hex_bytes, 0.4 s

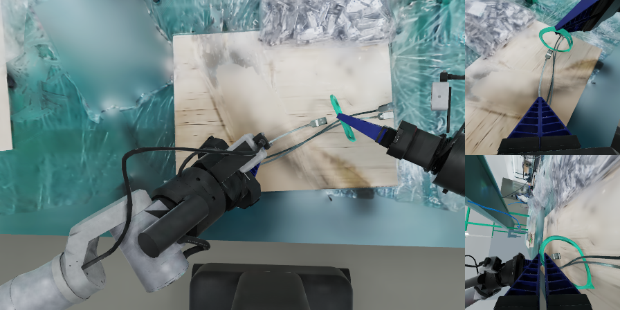R 121 773 85, -86 17 47, 25 96 11, 9. L -15 804 31, 55 70 45, 63 0 -78, 2. Camera 856, -8 100 3, 100 8 0

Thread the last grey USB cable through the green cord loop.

800800800800800800FFF7F481280580A800804FFF
